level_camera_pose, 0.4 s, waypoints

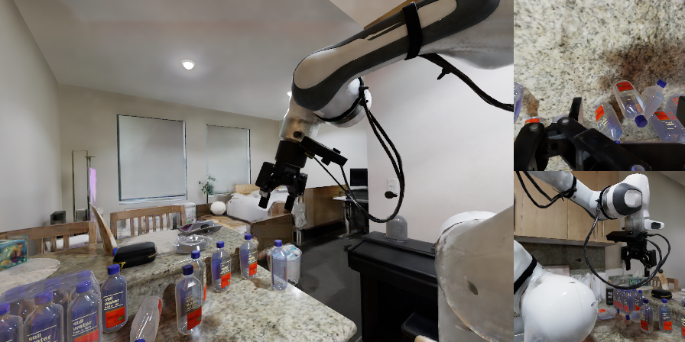R 44 97 499, -30 95 4, -73 -20 -65, 88. Camera 455, 0 0 100, 100 3 0
R511524375470595504427480435088

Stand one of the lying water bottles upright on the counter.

R493534370476597500424481438088
